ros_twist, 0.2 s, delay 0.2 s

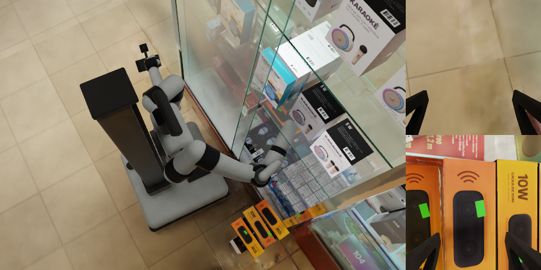R 630 -52 110, 19 43 -88, 96 8 25, 68. L 124 629 -199, 6 57 -82, 99 -10 0, 89. Base. Camera -46 -480 1554, 14 31 -94, 90 -43 0

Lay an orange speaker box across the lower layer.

right_twist: {linear: {x: 0.000, y: 0.004, z: 0.004}, angular: {x: -0.01, y: -0.01, z: 0.02}}
right_gripper: {position: 0.069}
left_twist: {linear: {x: 0.000, y: 0.000, z: 0.000}, angular: {x: 0.00, y: 0.00, z: 0.00}}
left_gripper: {position: 0.089}
cmd_vel: {linear: {x: 0.000, y: 0.000}, angular: {z: 0.00}}
